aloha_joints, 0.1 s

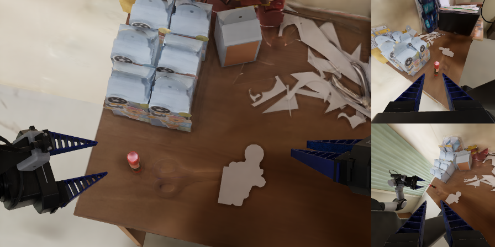R joints -41 -61 -4 -117 -111 83 -68, 345 -105 259, 19 82 -55, 55 -55 -63, 37. L joints 8 25 28 -132 89 83 140, 309 177 99, 48 -77 -42, -85 -52 0, 48. Camera 147 5 949, 28 6 -96, 20 -98 0
[0.141, 0.438, 0.494, -2.297, 1.549, 1.447, 2.439, 0.47, -0.708, -1.072, -0.075, -2.036, -1.943, 1.445, -1.183, 0.36]

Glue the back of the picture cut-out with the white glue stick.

[0.145, 0.428, 0.482, -2.292, 1.548, 1.445, 2.452, 0.46, -0.701, -1.062, -0.081, -2.028, -1.954, 1.444, -1.196, 0.35]
